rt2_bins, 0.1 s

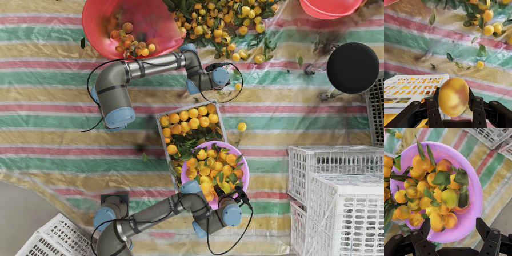R 602 -176 532, 1 0 -100, 55 -84 1, 88. L 583 360 319, 1 -5 -100, 97 24 0, 52. Camera 452 194 1990, 0 -3 -100, 100 0 0

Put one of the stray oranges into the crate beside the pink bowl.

0 130 129 127 128 128 127 0 118 110 139 126 128 128 222
